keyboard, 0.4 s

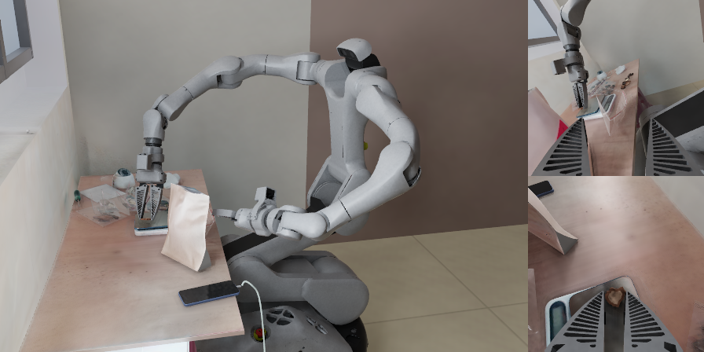R -401 779 1733, -6 88 -47, -99 2 15, 32. L -106 715 1580, -54 32 78, 81 46 37, 103. Base. Camera 834, 0 34 94, 100 0 0

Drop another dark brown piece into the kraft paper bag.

R> d1 f1 z12 L> z2
